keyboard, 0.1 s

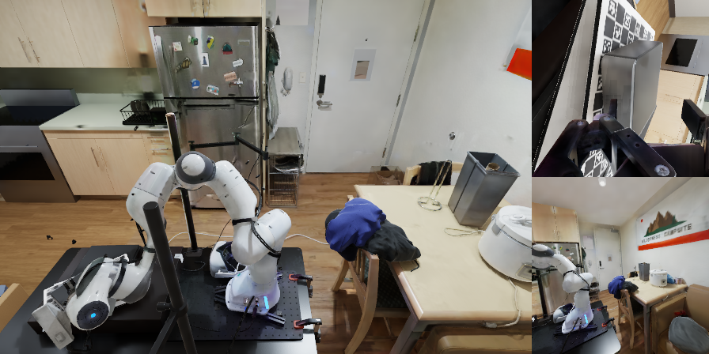R -661 843 559, -65 54 53, -43 -84 32, 68. Camera 1017, 0 54 84, 100 0 0

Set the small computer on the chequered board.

> d3 r11 s1 k1 e3 l1 x1
